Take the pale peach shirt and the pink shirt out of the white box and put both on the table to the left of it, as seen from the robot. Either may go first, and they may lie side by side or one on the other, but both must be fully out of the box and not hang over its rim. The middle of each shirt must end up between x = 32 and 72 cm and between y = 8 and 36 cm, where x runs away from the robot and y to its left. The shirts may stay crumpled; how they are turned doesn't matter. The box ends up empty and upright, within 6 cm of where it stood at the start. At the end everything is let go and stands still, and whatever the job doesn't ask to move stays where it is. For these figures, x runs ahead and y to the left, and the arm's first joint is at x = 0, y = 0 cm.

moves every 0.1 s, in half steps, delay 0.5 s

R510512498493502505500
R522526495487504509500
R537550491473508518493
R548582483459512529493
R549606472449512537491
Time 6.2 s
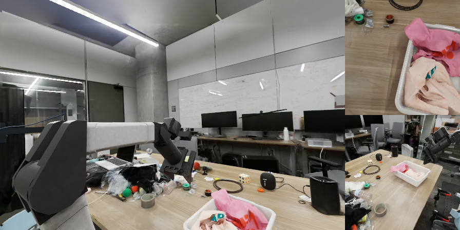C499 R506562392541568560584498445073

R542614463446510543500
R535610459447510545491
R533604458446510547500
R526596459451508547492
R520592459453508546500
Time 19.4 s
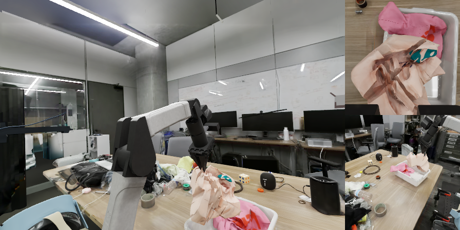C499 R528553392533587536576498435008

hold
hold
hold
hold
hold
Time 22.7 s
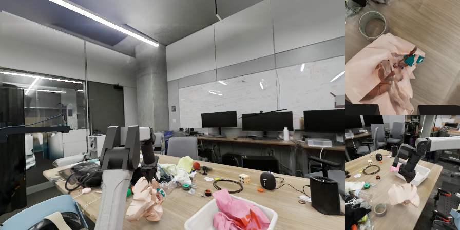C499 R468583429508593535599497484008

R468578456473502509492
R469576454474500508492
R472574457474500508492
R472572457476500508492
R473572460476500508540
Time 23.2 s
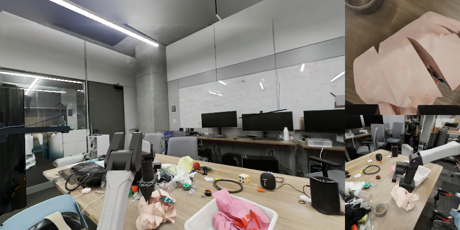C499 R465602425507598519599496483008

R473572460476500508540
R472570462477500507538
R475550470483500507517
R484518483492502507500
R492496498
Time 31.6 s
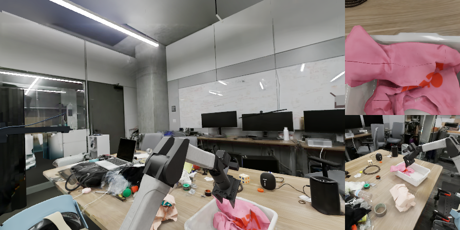C499 R560604417547577544570498429052

R537532529508500493500
R533536525505500494500
R526534519
R523532516
R521528512
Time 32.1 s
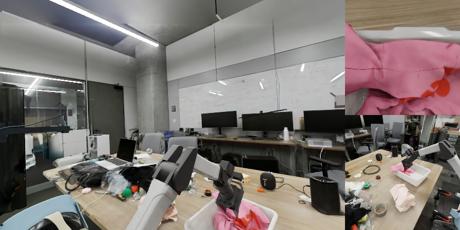C499 R565616421547577543570498428052

R521524512
R521524512
R521528512
R519526511
R516522508
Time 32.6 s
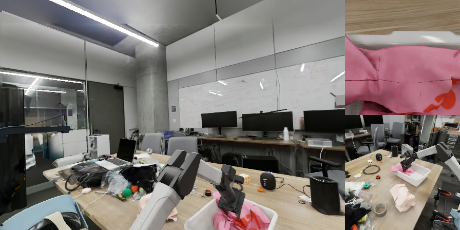C499 R568620423548576545570498428052

R513518506
R513516504503502499460
R513516504503502499460
R510516503502502501460
R505516498499502502460
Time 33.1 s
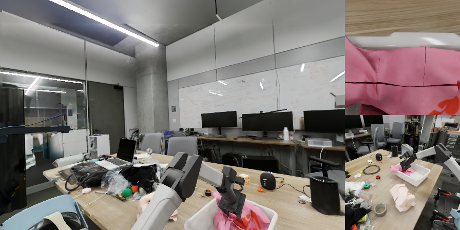C499 R569623425549575545570498429052

R504514497499502502460
R500516496
R497514492
R496514494
R495514493
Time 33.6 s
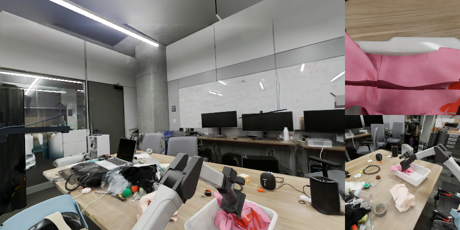C499 R570623426549574546570498429042

R495514493
R495514493
R495514491
R495514493
R494494490
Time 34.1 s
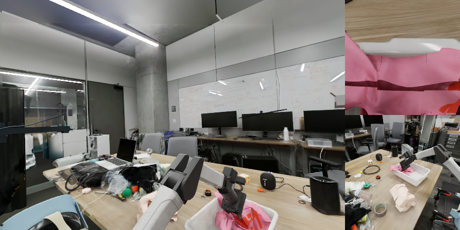C499 R571623427550573547570498428042

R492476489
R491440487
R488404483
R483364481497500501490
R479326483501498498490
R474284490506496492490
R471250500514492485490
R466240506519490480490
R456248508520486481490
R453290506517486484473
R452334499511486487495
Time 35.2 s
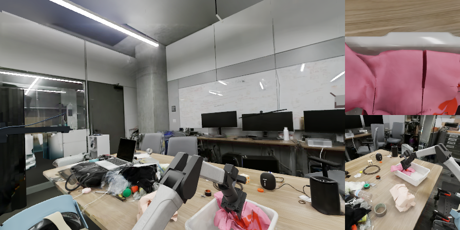C499 R569618423546578543569498428041

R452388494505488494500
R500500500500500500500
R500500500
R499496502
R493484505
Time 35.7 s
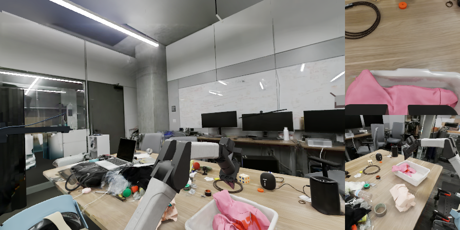C499 R569585424552569550570498429000

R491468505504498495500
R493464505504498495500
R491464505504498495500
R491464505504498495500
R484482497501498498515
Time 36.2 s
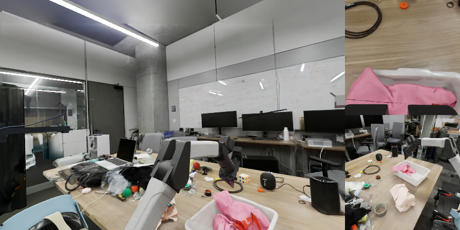C499 R569586424551570550571498430000

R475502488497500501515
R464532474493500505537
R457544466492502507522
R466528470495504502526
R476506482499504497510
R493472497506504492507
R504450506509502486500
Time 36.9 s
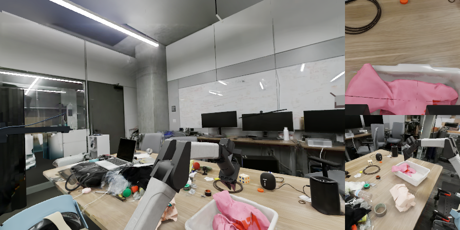C499 R567590422549573548571499430021

R508442511511502487500
R506444510509502486500
R504450506507502490500
R502454505507502490500
R502458505506502492500
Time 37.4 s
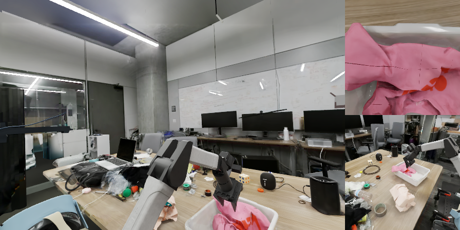C499 R560605415542581541571499429052

R501472503503502493500
R499492502
R496510500
R495516497
R497514496
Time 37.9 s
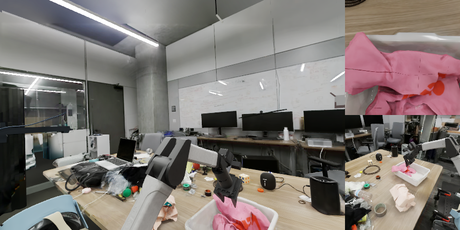C499 R561600416545578544571499429051

R499510497
R499510497
R499510497
R499510497
R499510497
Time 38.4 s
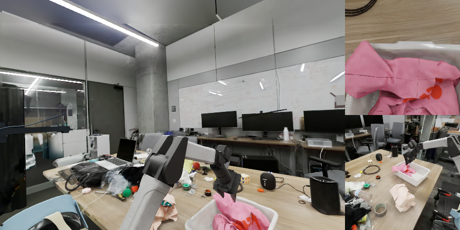C499 R561596417548575545570498429051

R499510497
R499510497
R499508497
R499508497
R499508497
R499508497
R499508497
R499508497
R506536501500502500500
R515564505504504497500
R516566508504504497500
R525574517505506494500
R533560523509506491500
R535536524511504487500
R534530525511504487500
R532524526510502489500
R532524526509502491500
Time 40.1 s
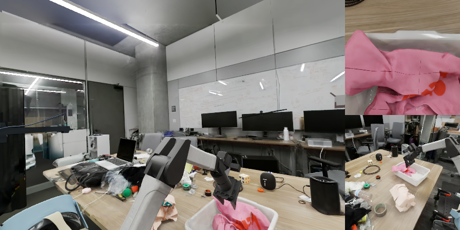C499 R560605416547577543570498428051

R527524522508502493500
R527516522508502493500
R528502525509502491500
R528494525509502491500
R530492526509502491500
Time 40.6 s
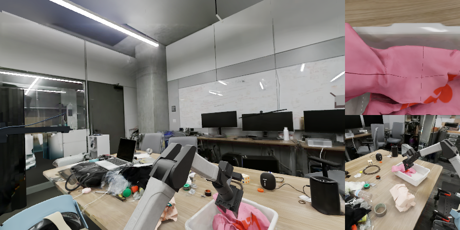C499 R563615418549576544569498427051

R532492526509502491500
R530494526509502491500
R526494524509502491500
R522494519506500492500
R521494517505500494500
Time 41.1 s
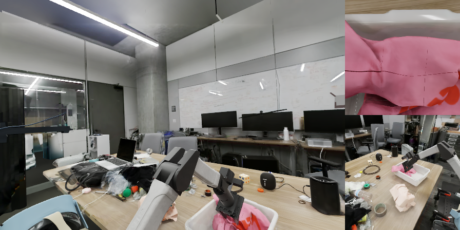C499 R564622419548577543568498427051

R520492514505500494460
R518492513505500494460
R514496513504500495460
R511498510504500495480
R511494510504500495484
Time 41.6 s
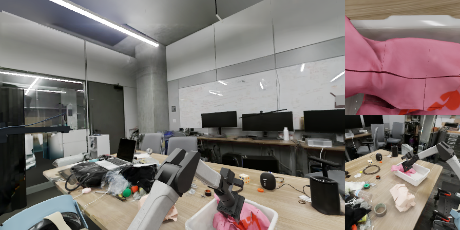C499 R565623421549575544568498427051

R510490507504500495484
R508492506502500496484
R506492505
R506492505
R504492502
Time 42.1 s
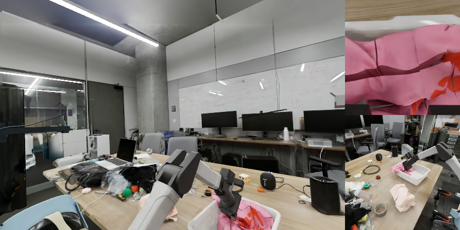C499 R566623422550574544568498426016

R504492502
R504494502
R504494502
R504494502
R502494501
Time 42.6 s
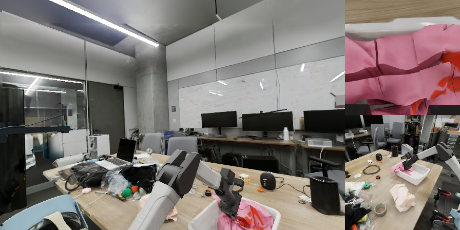C499 R567623422551573545568498426016

R502496501
R502496501
R502496501
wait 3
R500486500
R498474499
R499452497
R495432496
R493410492
R488394488
R485374486
R485356486503498499490
R482344487
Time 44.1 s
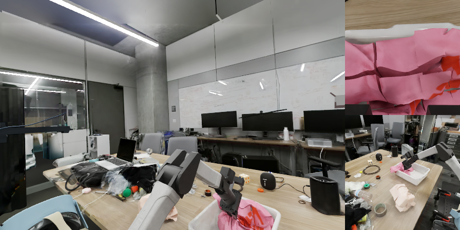C499 R568621423552572545567498426015

R477342484504496497490
R469344485504494497490
R463346484504492495490
R458344486507490495490
R455338487508490493490
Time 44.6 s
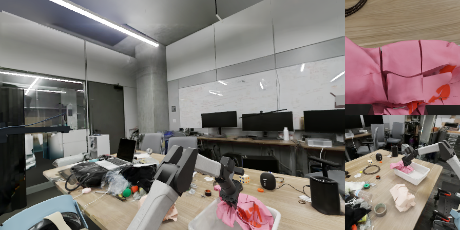C499 R569608424552572545567498426013

R452336488510490494490
R447338490510488494490
R443366490508488497490
R439396488504488502490
R443440486499488506490
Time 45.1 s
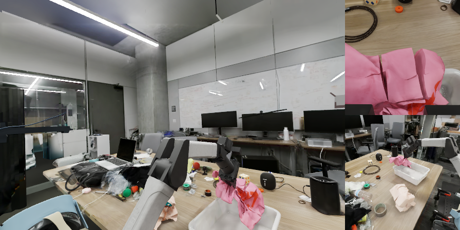C499 R569583424556566549568497427013

R447470486497490512490
R451488485494490513490
R453488486497492512490
R458484491497492510490
R460486492498492508490
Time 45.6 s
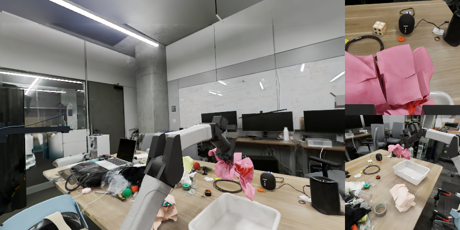C499 R568557425562556556569495428011

R463484493498492508490
R472480493502494505490
R483484494
R495492496
R501504498
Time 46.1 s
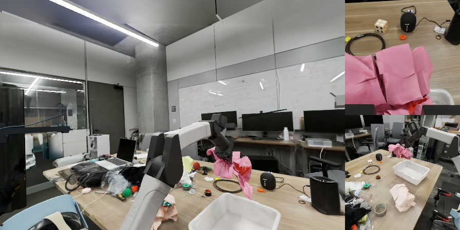C499 R566557424559558555570496429011

R504514500
R504516500
R504516500
R504516500
R504516500
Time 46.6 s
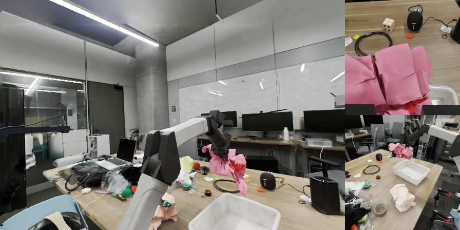C499 R562553423556559558573498432011

R504514500
R504512500
R504510500
R504510502
R504510502
R504508502
R504508502
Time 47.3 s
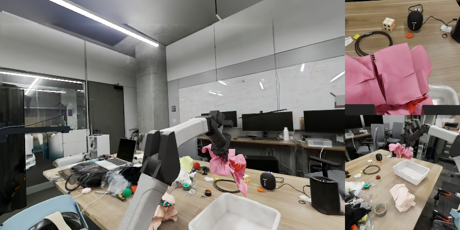C499 R561553423556559558573498432011

R504508502
R504508502498502499490
R504508502498502499491
R504506500498502499491
R504504502
R504502502
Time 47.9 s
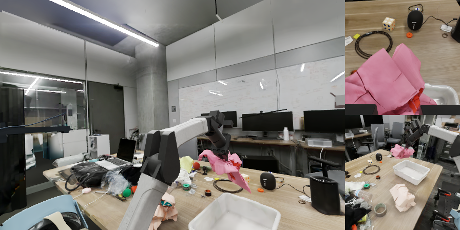C499 R561553423556559558573498432009

R504502502
R504500502
R503496499
R502492501
R500490500
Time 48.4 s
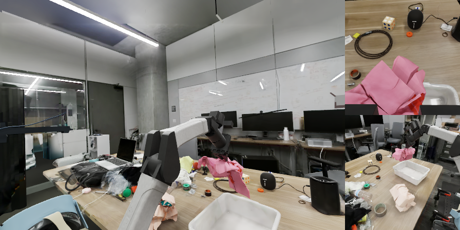C499 R561554423555560558573498432009

R500490500
R499492502
R499492502
R499492502
R499492502
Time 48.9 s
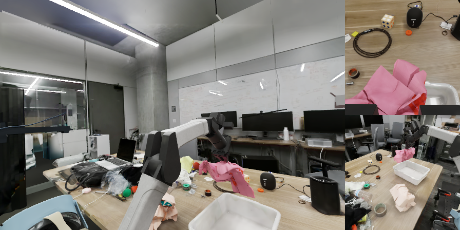C499 R562556423556561557573498431009

R499492502
R499492502
R499492502
R499492502
R500494500
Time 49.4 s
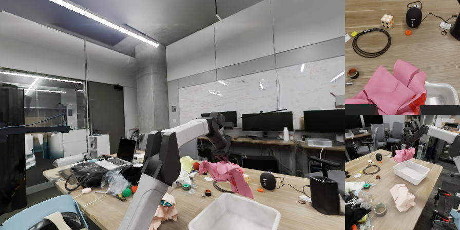C499 R562556423556561557572498431009

hold
hold
hold
hold
hold
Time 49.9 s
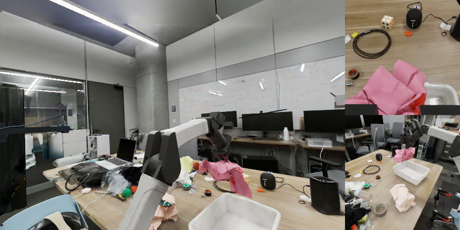C499 R562555423556560557573497431009

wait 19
R480500515502496501491
R461502530503494499491
R428500556504490497491
R402484579507488495491
R389468591511488490491
R391458592514490489491
R397462584514494489491
R406468579513496491491
R407482577511496492491
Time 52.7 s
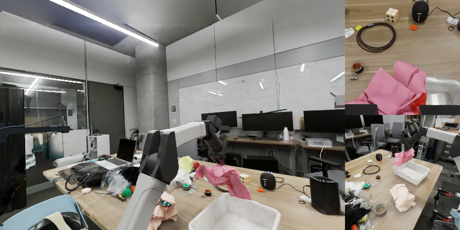C499 R556561427552563557575498434009

R406490579510496494491
R415522579506496496491
R424552579500498500491
R452598568494500504491
R473636556486502506491
